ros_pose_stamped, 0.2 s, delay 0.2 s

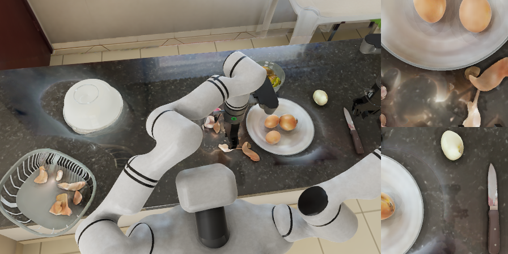R 273 -478 163, 0 -1 -100, -12 -99 1, 20. L 296 -112 61, 3 -3 -100, -100 -5 -3, 38. Camera -137 69 883, 52 -7 -85, -13 -99 0
right_pose: {position: {x: 0.2725, y: -0.4780, z: 0.1632}, orientation: {x: 0.998, y: -0.062, z: -0.002, w: 0.003}}
right_gripper: {position: 0.0200}
left_pose: {position: {x: 0.2959, y: -0.1117, z: 0.0609}, orientation: {x: 0.723, y: -0.690, z: 0.020, w: 0.001}}
left_gripper: {position: 0.0384}

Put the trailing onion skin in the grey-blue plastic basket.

right_pose: {position: {x: 0.2726, y: -0.4781, z: 0.1632}, orientation: {x: 0.998, y: -0.062, z: -0.002, w: 0.003}}
right_gripper: {position: 0.0201}
left_pose: {position: {x: 0.2972, y: -0.1146, z: 0.0176}, orientation: {x: 0.724, y: -0.689, z: 0.018, w: 0.000}}
left_gripper: {position: 0.0380}
